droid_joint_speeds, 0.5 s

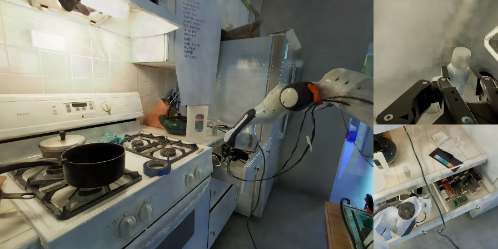R joints -30 62 -3 -83 24 173 15, 661 -456 -158, 40 -24 -88, 87 40 29, 32. Camera 262 658 328, 54 -81 -21, -83 -56 5

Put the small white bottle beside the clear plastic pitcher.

[-0.02, -0.19, 0.02, -0.21, -0.01, -0.02, -0.04, 1.00]
